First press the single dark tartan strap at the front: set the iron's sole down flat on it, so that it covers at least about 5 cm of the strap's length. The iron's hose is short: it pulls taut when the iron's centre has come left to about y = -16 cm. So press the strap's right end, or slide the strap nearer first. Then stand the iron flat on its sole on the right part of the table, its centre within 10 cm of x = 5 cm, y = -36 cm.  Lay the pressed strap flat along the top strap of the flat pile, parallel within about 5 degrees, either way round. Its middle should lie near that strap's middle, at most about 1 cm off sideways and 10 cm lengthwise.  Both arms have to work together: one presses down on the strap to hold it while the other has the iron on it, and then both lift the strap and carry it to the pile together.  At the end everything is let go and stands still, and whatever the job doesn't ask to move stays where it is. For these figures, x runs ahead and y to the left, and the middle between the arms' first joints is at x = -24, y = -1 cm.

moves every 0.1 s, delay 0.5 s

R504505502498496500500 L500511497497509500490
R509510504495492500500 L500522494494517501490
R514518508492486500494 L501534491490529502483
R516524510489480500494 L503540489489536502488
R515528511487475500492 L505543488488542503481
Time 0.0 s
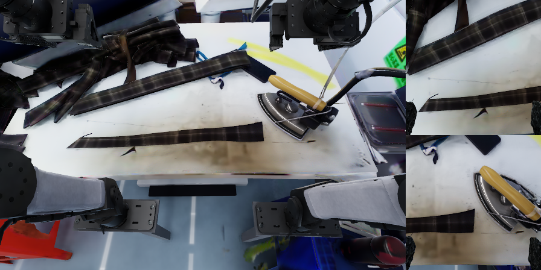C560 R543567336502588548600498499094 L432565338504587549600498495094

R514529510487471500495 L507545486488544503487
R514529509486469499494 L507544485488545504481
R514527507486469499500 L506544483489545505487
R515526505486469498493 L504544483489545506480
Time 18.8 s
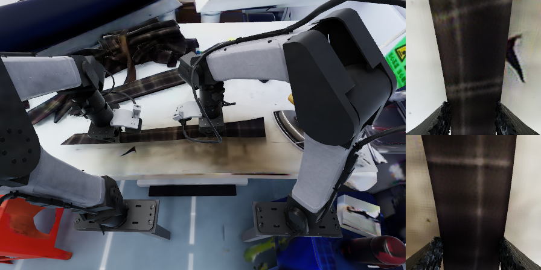C560 R502635329498600499493501600048 L429632323501600498504498400038

hold
hold
hold
hold
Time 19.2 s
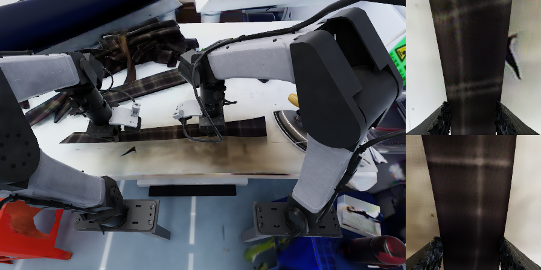C560 R502633328498600499494501600048 L429631323502600498504498400038

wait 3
R500493513502499500490 L499493509501498501490
R500485524504498500490 L499485517503497501490
R498476544507495501490 L498476531507494502490
R497473558509492501490 L499473539508491502490
R496484570509489501490 L499484545508488502490
R496497576509488501490 L499495548508487502490
R494508581510487502490 L499506551509486503490
R492510586513487503490 L498508556512486504490
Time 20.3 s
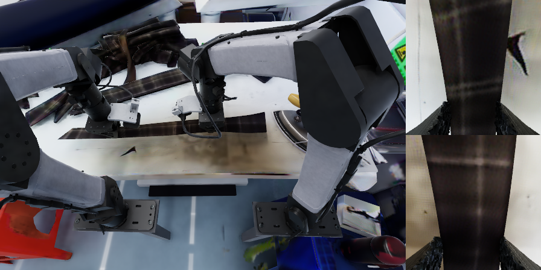C560 R502629332498600503493497600048 L429627327502600503505503400038

R490509592515487504490 L497507563515486505490
R488508597517487506490 L496505568517486507490
R488513591516488506490 L496509566516488507490
R488519582514490506490 L496513561513490507490
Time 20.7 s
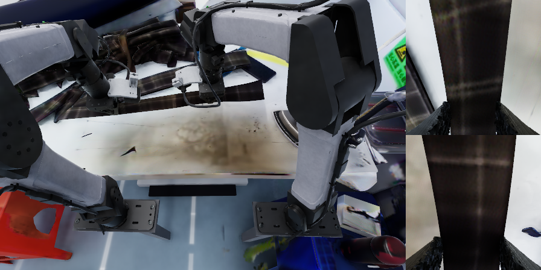C560 R501621357496599516483484597048 L429620343500599515515515402038

R489525563509493506490 L494519549509493506490
R490529549506496505490 L493521541506495506490
R492524532504497504490 L494517526504497505490
R493518521503498504490 L495511517503498504490
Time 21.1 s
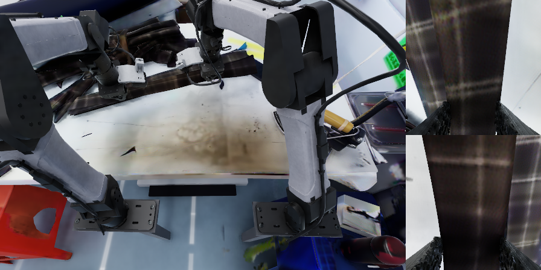C560 R500621383492596528472471591048 L430621361495596528526528408038

R494513514502498504490 L496506511502498503490
R494511514502498504490 L496505509502498503490
R494512514502498504527 L496506509502498503490
R495512514502498504527 L496506509501498503490
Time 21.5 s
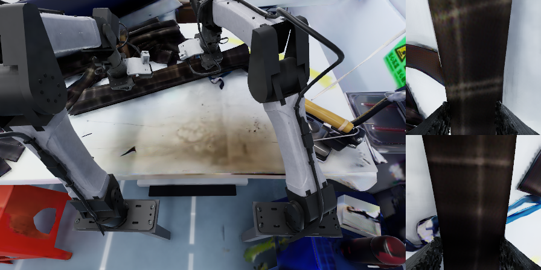C560 R499626397489594533468465588048 L430626372491594533530534411038

R496513510501499503518 L498506508501499503490
R496512505500500503500 L501501509
R494507502499500503500 L503496508504502500490
R493502499499499503500 L502496507503502500490
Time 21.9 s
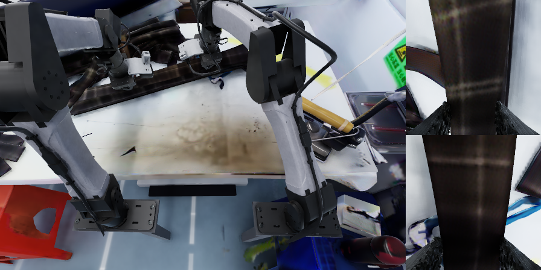C560 R499626398488593534468464588056 L429626372490594533530535411038

R495498497 L502499506498502498490
R498494495 L503502504493502496490
R501484491 L502506501488502494490
R503475488 L503512490483503493490
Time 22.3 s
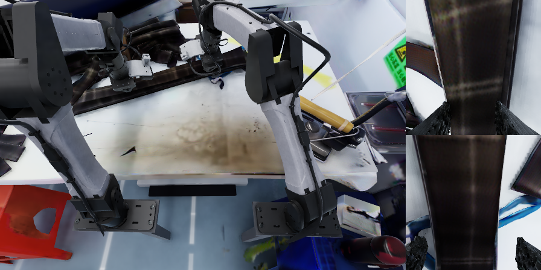C560 R499629401487593536468462587074 L428628373487594532531534411038

R507458477 L504515483479503491490
R511441467 L505515480478503490490
R513434463 L504515479478503489490
R512435465 L503514477477503489490
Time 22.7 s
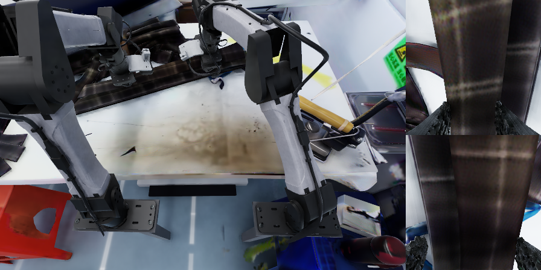C560 R498629401485592535468462587074 L428626379487593534531536412038

R509458472 L504512476481503490490
R507481477497500499500 L505510475484503492490
R506495482496501498500 L505508474487503494490
R506497483496501498500 L505506477489503494490
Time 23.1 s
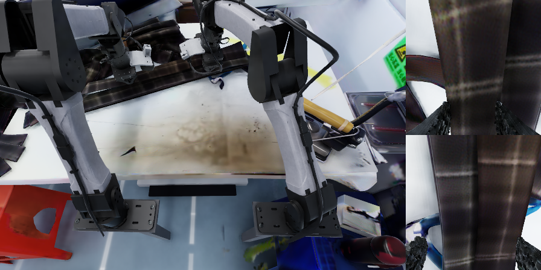C560 R500620397485593535468462587074 L428629382491597522532524408038

R505493485497501498500 L504506480491502495490
R505491486497501499500 L504506481491502495490
R505489489 L503506484493502496490
R503488492 L502505487494501497490
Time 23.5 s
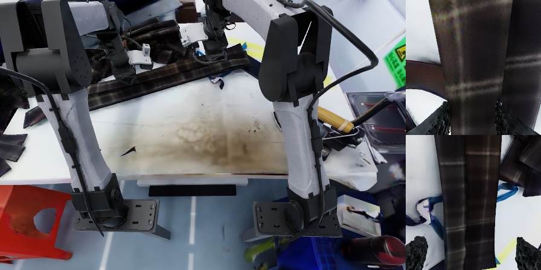C560 R501611394484591537468459586074 L428630381495599514532515407038

R502491495 L501503492497501498490
R501497498 L502502495
R500502499 L501502497
R500505500 L500502498
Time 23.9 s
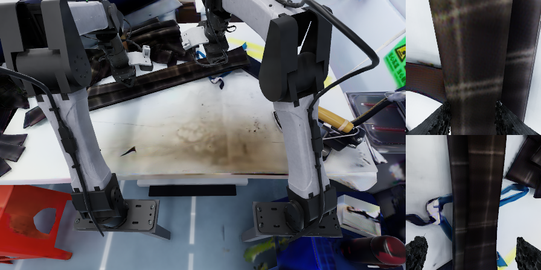C560 R502612391485593534468463587074 L429631378498600509531509405038

R500504501 L500502498
R500503501 L500502498
R499502502 L500502498
R499502502
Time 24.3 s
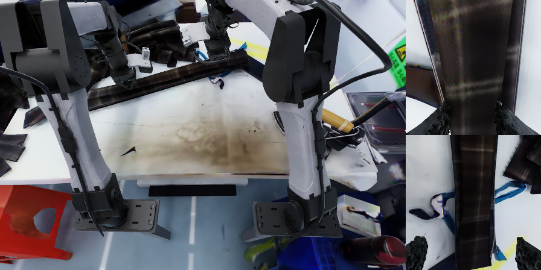C560 R502609390485592535469462587074 L429631376499600507530506405038

R499502502
R499502502
R499502502
R499502502 L500498501
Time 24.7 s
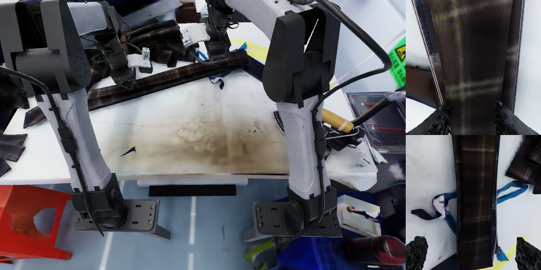C560 R503609390485593535469462587074 L429632376500600506530506405038

R500502502 L499498501
R500502502 L500498502
R499502501 L499498502
R499502502 L499498502
R500502502 L500500502501499500490
R500502501 L500502501501498500490
R499502501 L500502501
R500502501 L500501502
R500501501 L499500503501498500535
R500501501 L499499503501498501535
R499501501 L499500503501499501521
R499501501 L499500503
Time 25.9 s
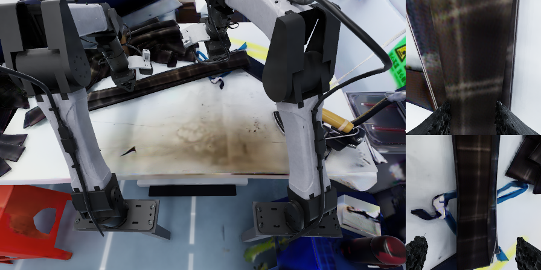C560 R503609390485593535469462587074 L429633375500600504530504405038

L499499503
L499499503
R500498501 L499496503
R500498501 L499492503
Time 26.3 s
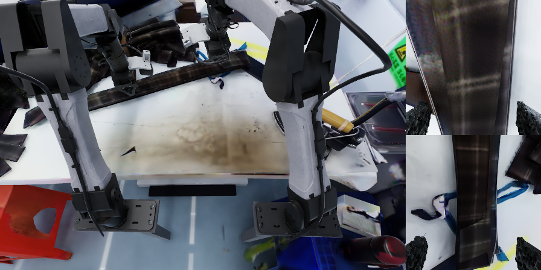C560 R503609390485593534469463587074 L429633375500600504531504405071

R500498501 L499484503
L499476503
L499459502
L500446497
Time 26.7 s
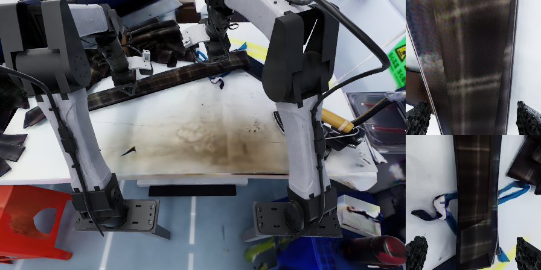C560 R503610390485593534469463588074 L429633375500600505531504405071

L500444493
L501448489497500500500
L501466484495500500500
L502480483494500500500
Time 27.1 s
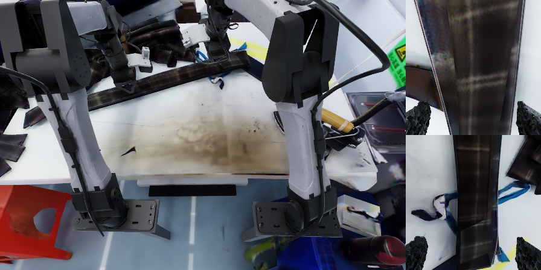C560 R503610390486593534469463588074 L429630377500600507532506405071

L502489484495500500500
L501490488496500500500
L501490492
L501490493
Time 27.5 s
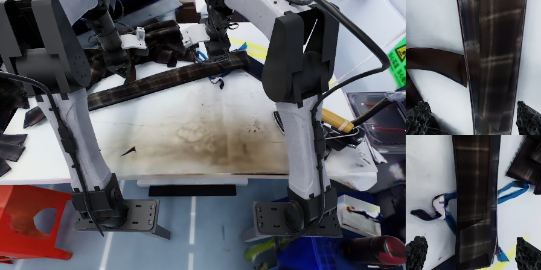C560 R503610390485593535469463587074 L429614380499599510532510406071

L501491495
L500494497
L500495498
L499496500
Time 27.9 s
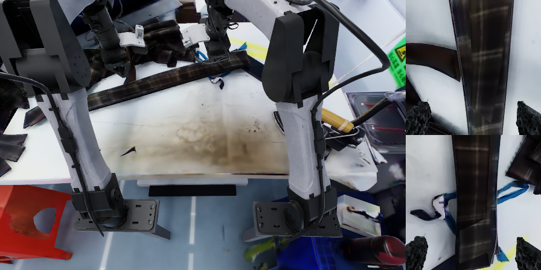C560 R503610390485593535469463587074 L429614377500600506532506406071

L499497501
L499497501
L500497501
L500498501
